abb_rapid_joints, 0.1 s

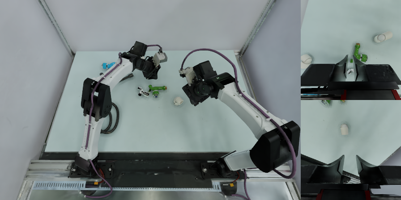R joints 23 83 72 -51 0 -14, 300 -186 153, 43 17 -89, 59 -80 12, 41. L joints -25 133 118 -38 32 36, 483 3 104, 24 -70 -68, -95 -31 -1, 16. Camera -124 11 853, 51 2 -86, 1 -100 -2
T_ROB_R: MoveAbsJ [23.0,83.5,71.5,-50.9,0.2,-14.3], vmax, fine, tool0;
T_ROB_R: g_MoveTo 41.1;
T_ROB_L: MoveAbsJ [-25.1,133.1,118.0,-38.2,32.0,36.3], vmax, fine, tool0;
T_ROB_L: g_MoveTo 15.8;

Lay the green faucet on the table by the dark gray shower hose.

T_ROB_R: g_MoveTo 42.0;
T_ROB_L: MoveAbsJ [-25.8,136.1,122.0,-47.0,32.7,45.0], vmax, fine, tool0;
T_ROB_L: g_MoveTo 26.1;
